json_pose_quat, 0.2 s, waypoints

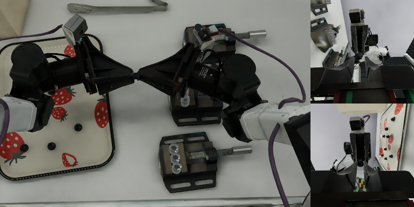R 333 12 173, 42 91 -2, -3 -1 -100, 17. L 329 49 174, 27 -96 0, 1 0 100, 25. Camera -5 5 857, 37 -2 -93, -1 -100 2
{"right": {"position": [0.333, 0.012, 0.173], "rotation": [0.685, -0.696, 0.160, -0.141], "gripper": 0.017}, "left": {"position": [0.329, 0.049, 0.174], "rotation": [0.700, 0.702, 0.099, 0.092], "gripper": 0.025}}

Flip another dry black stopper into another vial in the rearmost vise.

{"right": {"position": [0.333, 0.008, 0.173], "rotation": [0.686, -0.697, 0.155, -0.141], "gripper": 0.000}, "left": {"position": [0.329, 0.056, 0.175], "rotation": [0.695, 0.706, 0.104, 0.089]}}
